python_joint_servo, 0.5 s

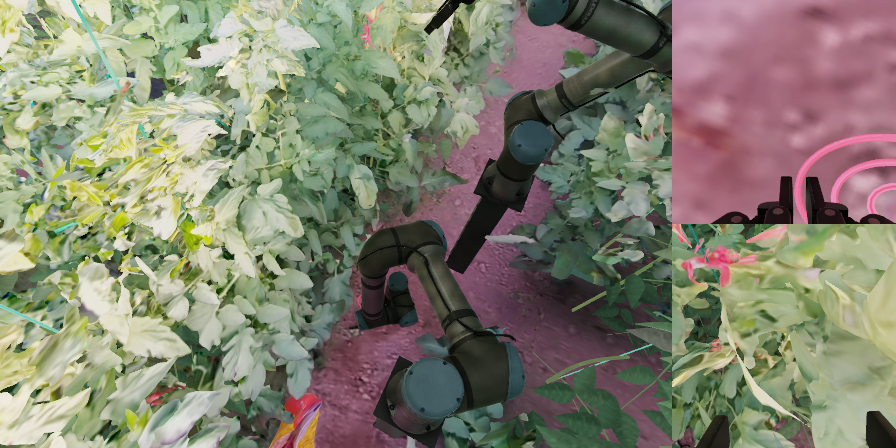R joints -74 -54 -111 -78 84 15, 376 -444 1041, 49 1 -87, -1 -100 -2, 88. L joints -138 -197 -85 13 89 -159, 182 -28 15, 0 0 -100, 93 36 -1, 12. Camera 113 588 1715, 24 -44 -86, -88 -48 0
right.servo_j([-1.286, -0.951, -1.935, -1.353, 1.462, 0.261])
right.gripper.move(0.088)
left.servo_j([-2.407, -3.433, -1.491, 0.230, 1.546, -2.778])
left.gripper.move(0.012)

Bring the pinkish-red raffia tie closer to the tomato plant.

left.servo_j([-2.407, -3.437, -1.490, 0.230, 1.546, -2.778])
